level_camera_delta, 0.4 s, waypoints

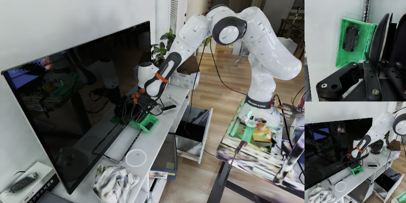R -50 681 879, -5 100 5, -95 -6 31, 9. Camera 1301, 0 56 83, 100 0 0

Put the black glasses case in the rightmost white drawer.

R531417486498500503491
